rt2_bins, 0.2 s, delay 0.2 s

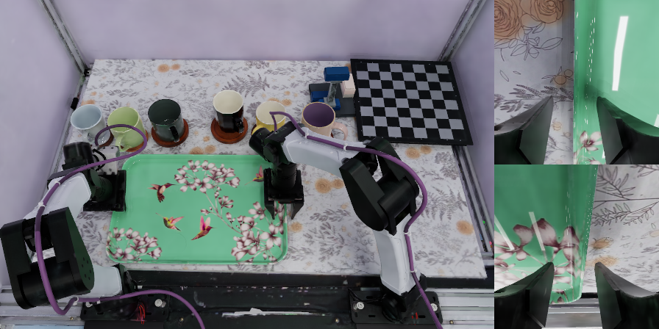R 226 -60 24, -11 -2 -99, 1 -100 1, 43. L 242 376 27, 38 0 -93, 0 -100 0, 43. Camera -176 4 948, 51 3 -86, 1 -100 -2

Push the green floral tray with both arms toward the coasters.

0 129 104 151 132 105 129 129 133 138 155 128 123 127 129
